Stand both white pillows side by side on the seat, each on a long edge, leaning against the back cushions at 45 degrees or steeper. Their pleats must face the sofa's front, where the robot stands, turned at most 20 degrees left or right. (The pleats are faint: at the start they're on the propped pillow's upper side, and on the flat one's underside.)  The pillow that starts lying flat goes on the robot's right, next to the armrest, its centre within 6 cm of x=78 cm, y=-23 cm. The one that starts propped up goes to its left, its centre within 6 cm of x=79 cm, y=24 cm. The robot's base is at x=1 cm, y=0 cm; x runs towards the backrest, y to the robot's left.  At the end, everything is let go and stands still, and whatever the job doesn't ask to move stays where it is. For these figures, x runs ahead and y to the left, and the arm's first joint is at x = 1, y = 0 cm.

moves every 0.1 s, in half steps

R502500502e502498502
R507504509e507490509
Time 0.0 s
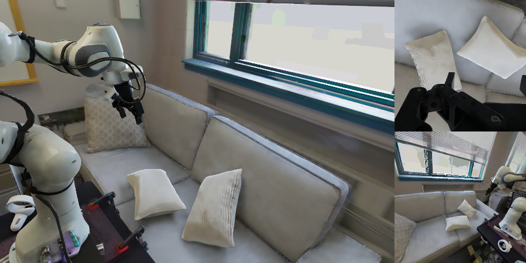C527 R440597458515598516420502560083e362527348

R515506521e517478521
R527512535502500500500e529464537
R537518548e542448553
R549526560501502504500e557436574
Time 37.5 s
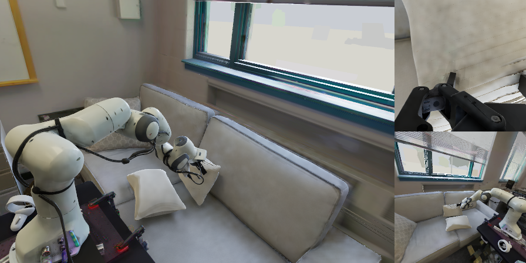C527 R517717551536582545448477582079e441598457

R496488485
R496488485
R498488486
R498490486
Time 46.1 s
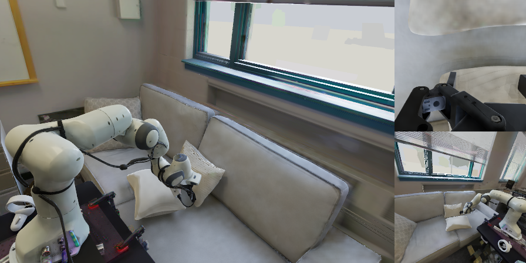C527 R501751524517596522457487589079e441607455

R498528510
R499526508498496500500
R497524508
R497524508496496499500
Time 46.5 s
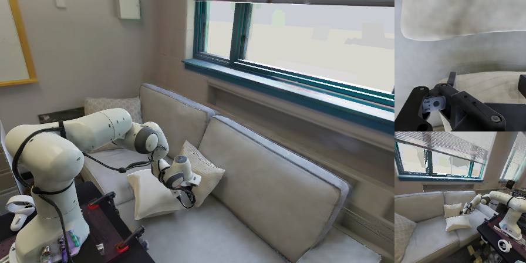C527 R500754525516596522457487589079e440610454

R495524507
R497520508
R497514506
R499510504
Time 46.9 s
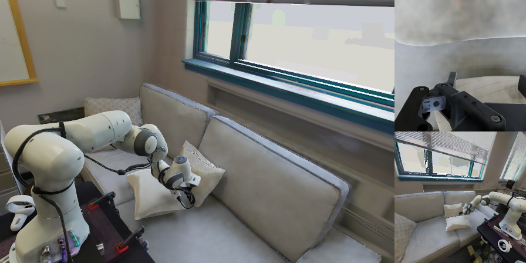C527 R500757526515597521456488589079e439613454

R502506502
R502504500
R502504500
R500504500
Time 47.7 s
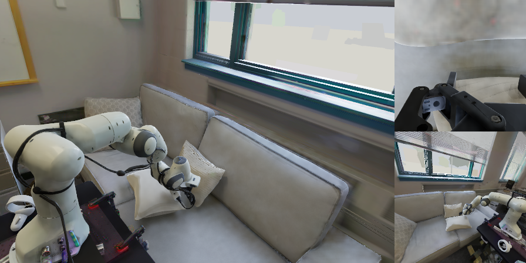C527 R500758526516597520455489589079e438615454

hold
hold
R507502507
R514506512
R525508508
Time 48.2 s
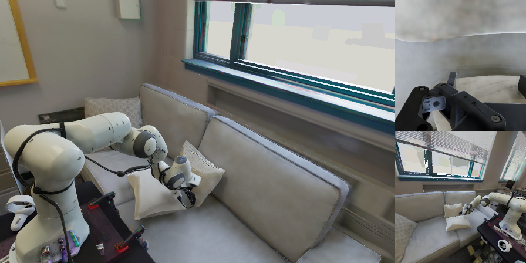C527 R501758527516597520455489589079e438616453

R534510503
R540510490
R548508479
R553506470
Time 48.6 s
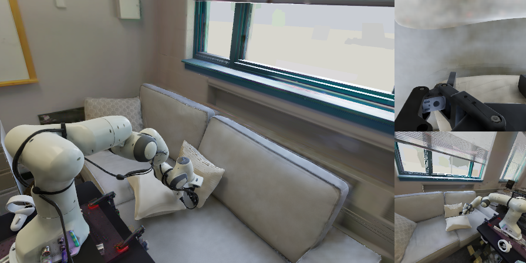C527 R505759525516597519456490589079e439619451

R556502468
R554500468
R551498471
R551496473
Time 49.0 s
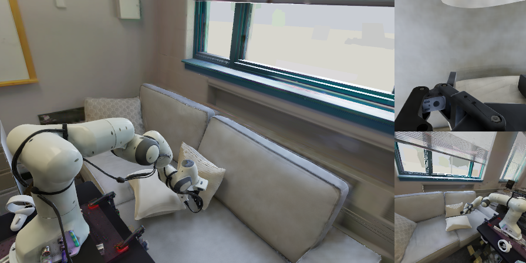C527 R511760520517597518456491590079e442620449

R546494475
R535494483
R532492487
R528492490
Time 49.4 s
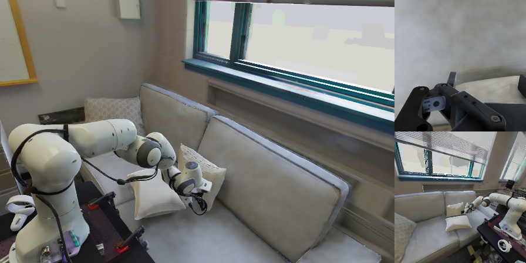C527 R516760516517597518457491590079e445620447

R526492490
R524492491
R522494491
R521494493
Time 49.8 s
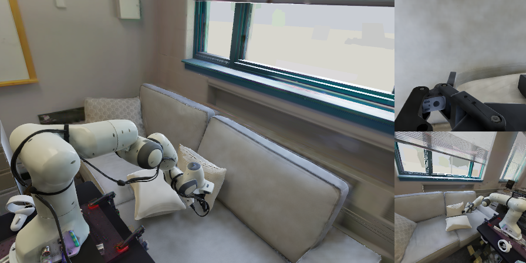C527 R519759514517597518457491590079e446620445

R521492493
R519492495
R514494498
R510494502
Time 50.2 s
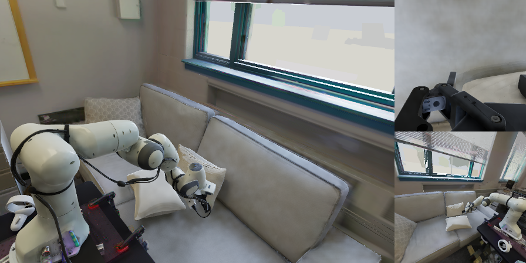C527 R521759512517597518457491590079e447621444

R507494505
R505494507
R505494505
R505496505
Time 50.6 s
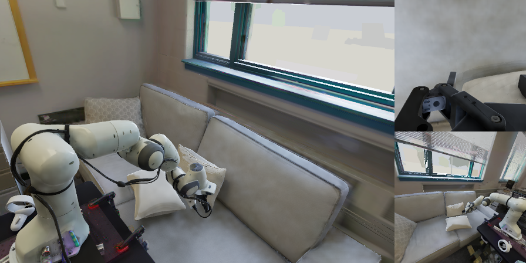C527 R521759512516597519456490589079e448621444

R503496505
R503496505
R501496504
hold
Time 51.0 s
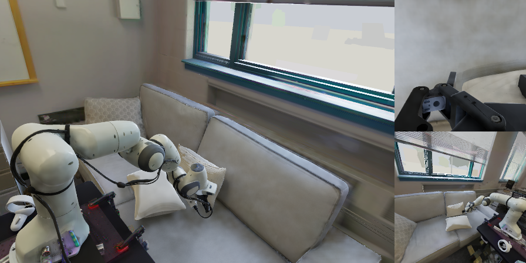C527 R522759512516597520455489589079e448621443

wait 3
R493480505501498496500
R487462508501494494500
R472430526504488486500
R456402538507482483500
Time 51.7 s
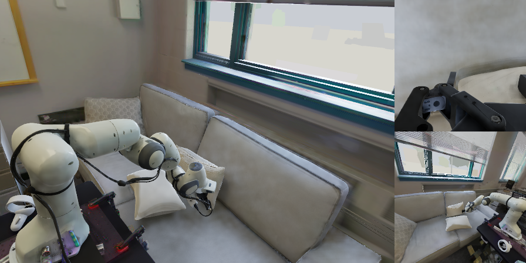C527 R522755516520595524452488587079e448617445

R439388553507478481500
R429382564507476481500
R430384570507476479500
R434390571509478479500
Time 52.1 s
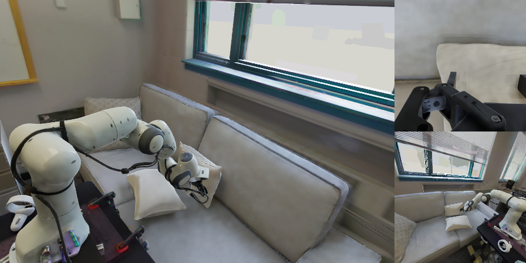C527 R515739531527590535440488579079e447605451

R445414556507484483500
R456438538506488487500
R469460519504492490500
R476474509501494492500
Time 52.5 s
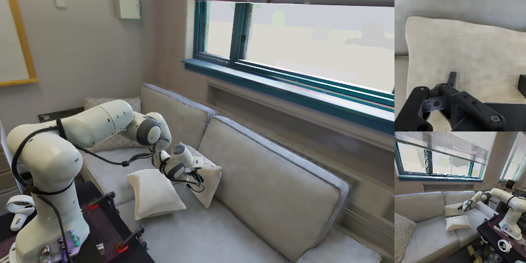C527 R510729542531586542435487575079e443600455

R482482501499496494500
R482484499499498494500
R484484502499498494500
R486482502499498494500
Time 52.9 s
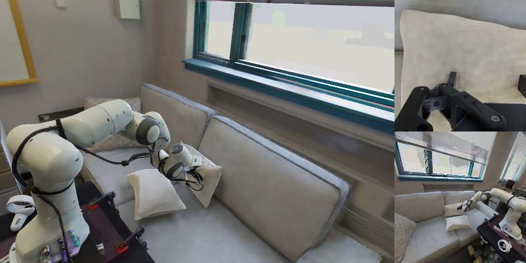C527 R509728544532584543433487574079e442600456

R488482502499498494500
R490482502499498494500
R491480503499498494500
R494482501
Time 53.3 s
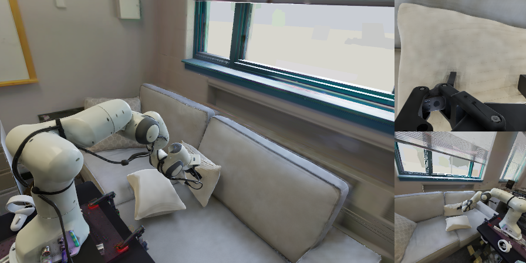C527 R507727546532584545433487573079e441599456

R496484497
R499486494
R499488492
R502488490
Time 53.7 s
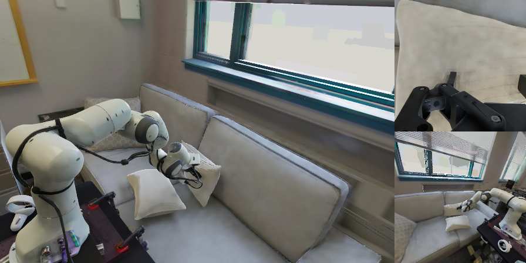C527 R507726547532583545432488572079e441599457

R500490490
R500492490
R500494490
R499498492
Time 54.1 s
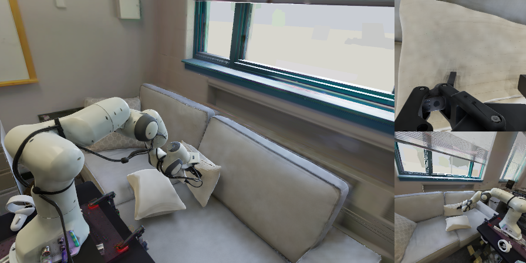C527 R507724547534583545431490572079e440598457

R495504491
R493508493
R495510495
R496508499
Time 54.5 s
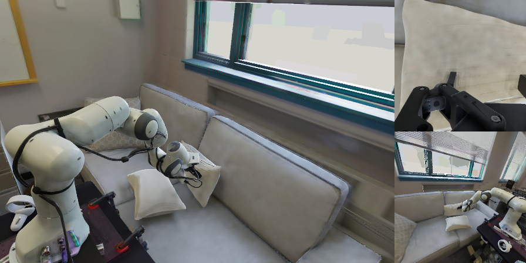C527 R507725546534583544432489573079e440597458

R498504502
R499502504
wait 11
R505498507
R508496511
R513492518
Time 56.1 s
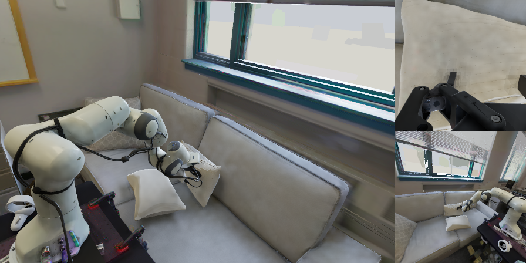C527 R507724547534583544432489573079e440597458

R519490523
R526492518500502500500
R533496509
R541500498500504498500
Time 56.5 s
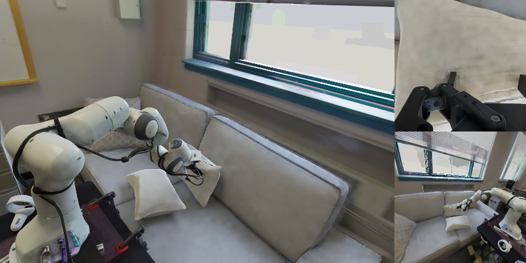C527 R509723549533584544433488573079e440597458

R550502490501506496500
R561504483501508496500
R570506476501508496500
R577506473501508496500
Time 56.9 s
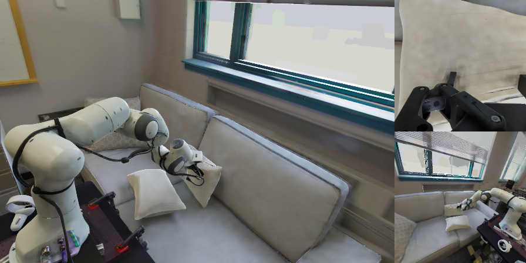C527 R511723548533584543435487575079e440598457

R584504468501508494500
R590502465499508494500
R595500462499508492500
R590498465499506492500
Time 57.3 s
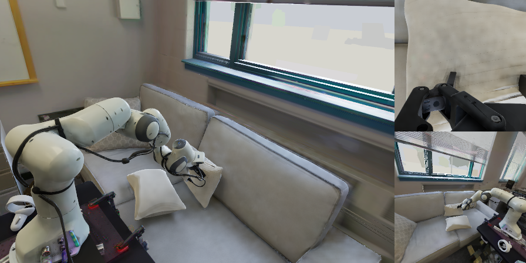C527 R514723546533585542438486577079e441598456

R590494465500506490500
R593490464500506490500
R595486460500506490500
R597484458500506490500
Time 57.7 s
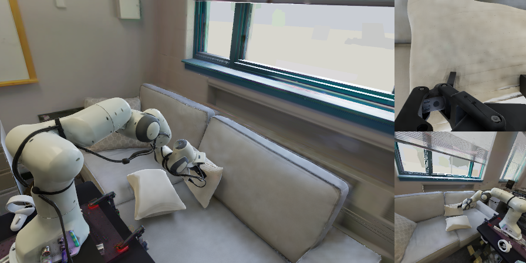C527 R515723545533585541439486578079e442598456

R597482458500506490500
R598478456500506490500
R598476456500506490500
R594476458500506490500
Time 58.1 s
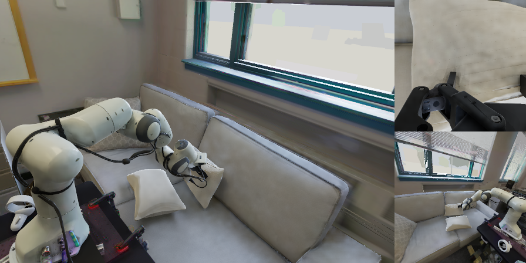C527 R517723544534585541439486578079e443598456

R589474459500506490500
R585472459500504490500
R581470458500504490500
R500500500500500500500
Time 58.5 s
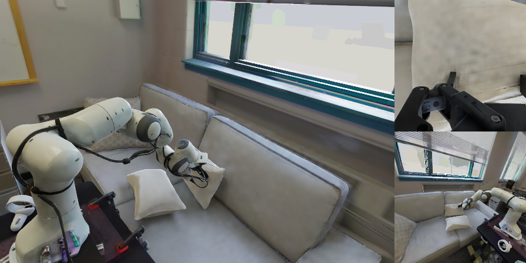C527 R518722543534585541440486579079e443597455

R500500500
R500500498
R501498496
R501496494
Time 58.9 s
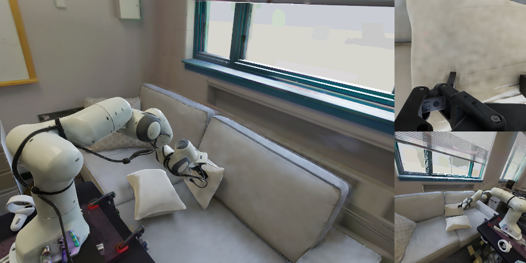C527 R517722544534585541440486579079e443597456

R501496494
R499494492
R499492492
R498492490
R498490490
R496490489
R498490490
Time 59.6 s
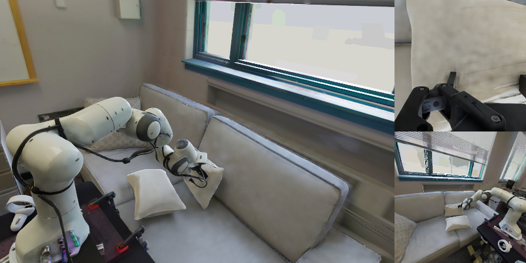C527 R517722543534585541440486579079e443597456

R498490490
R498490490
R498490490
R498490490
R498490490
R500490490
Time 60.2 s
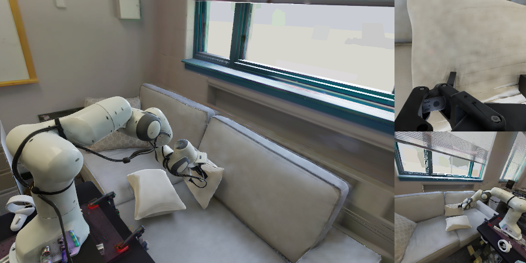C527 R517722543534584541440486579079e443596456

R499492492
R499494494
R499498496
hold
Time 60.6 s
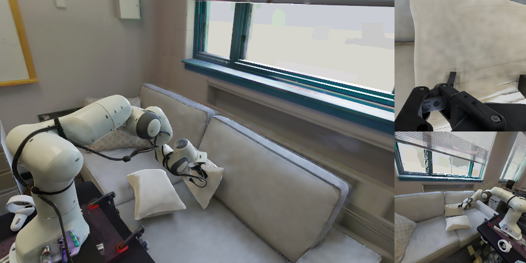C527 R517721542534585541440486579079e443594456

hold
hold
hold
hold
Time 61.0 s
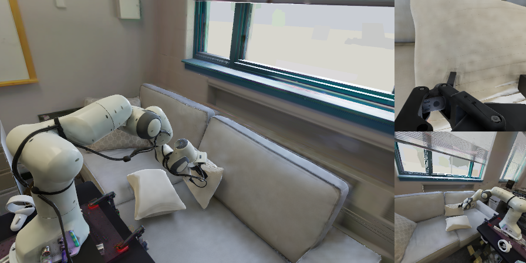C527 R517721542534585541440486579079e444594455

hold
R505504481504508503500
R508506461507514505500
R514510446509520507500
R517510440509522509500
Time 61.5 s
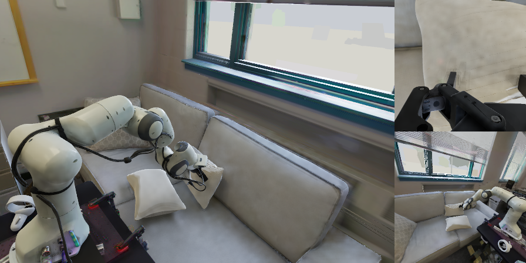C527 R518722537535584542444483581079e446594453

R518506446507520509500
R515502458505518509500
R506500473503512507500
R505500481503512507500
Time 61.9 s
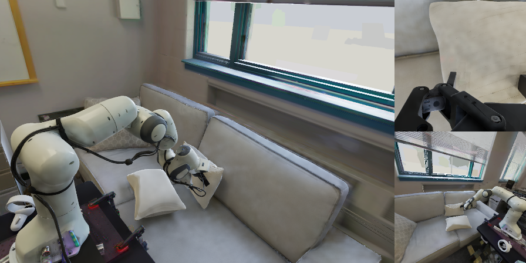C527 R521723531535584541450479584079e450593450

R505500483503512507500
R507502481503512505500
R512502477503512505500
R512504477503514507500
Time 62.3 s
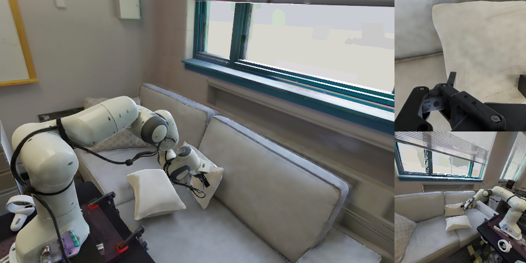C527 R522723529535584541453478585079e451592449

R512504477503514507500
R509502483503512505500
R506502489503510505500
R503500492501508504500
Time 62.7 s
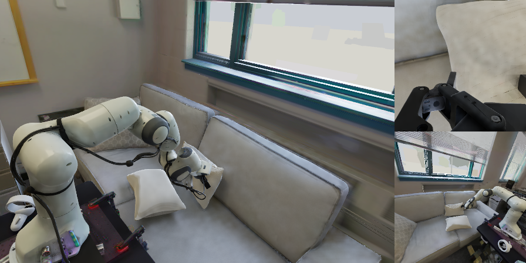C527 R523724527535584541455476586079e453592448

R501500494501508504500
R501500494502506502500
R501502494502506502500
R501502494502506502500
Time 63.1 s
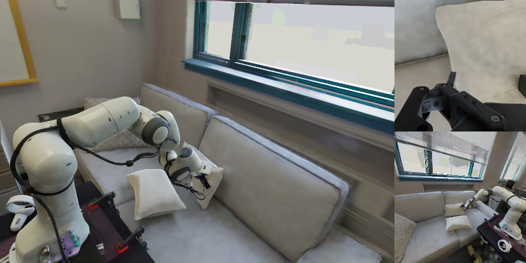C527 R523724527534584541456476586079e453592448

R503500496
hold
hold
hold
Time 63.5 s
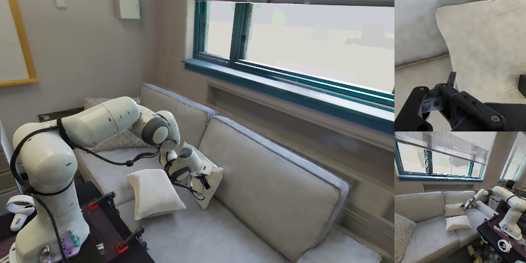C527 R523724527535584541458475587079e453592448

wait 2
R504500503
R507500505
R517500509498500500500
R524502514
R533504507498502502500
R540508502
R545512495498504500500
